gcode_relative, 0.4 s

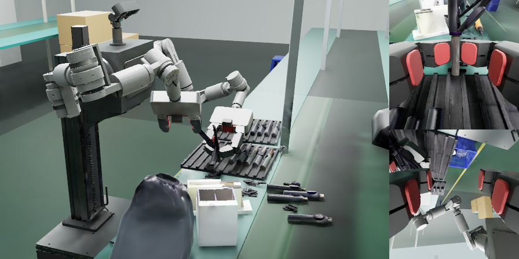R 288 -30 215, -20 72 -67, -97 -26 1, 106. L 426 22 91, -1 -92 -39, -100 4 -5, 2. Camera 935 -1681 852, -32 88 -34, 94 34 0

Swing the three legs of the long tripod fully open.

T1 G91 G1 X-12.0 Y17.0 Z-9.4
T2 G91 G1 X0.0 Y0.0 Z0.0 A0.0 B0.0 C0.0 S0.0
